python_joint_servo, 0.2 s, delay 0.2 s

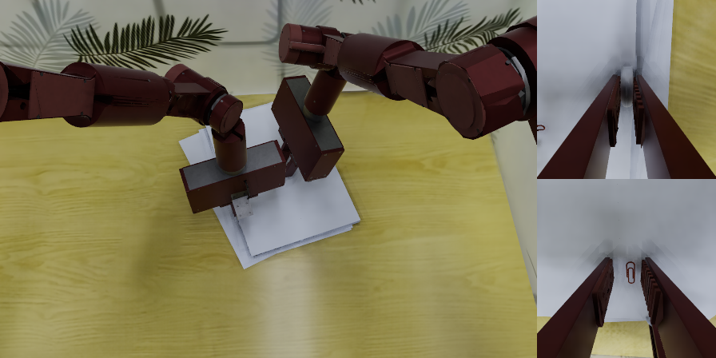R joints -144 -110 -82 75 -152 -51 -106, 534 -67 30, -9 27 -96, -95 -33 0, 22. L joints 163 -109 -108 -68 19 -40 -56, 453 24 27, 0 0 -100, -30 96 0, 8. Camera 62 -17 893, 46 -2 -89, -4 -100 0
right.servo_j([-2.518, -1.918, -1.430, 1.312, -2.661, -0.891, -1.855])
right.gripper.move(0.022)
left.servo_j([2.848, -1.902, -1.892, -1.182, 0.335, -0.701, -0.972])
left.gripper.move(0.008)

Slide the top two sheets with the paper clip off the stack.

right.servo_j([-2.499, -1.917, -1.428, 1.317, -2.661, -0.904, -1.852])
left.gripper.move(0.000)
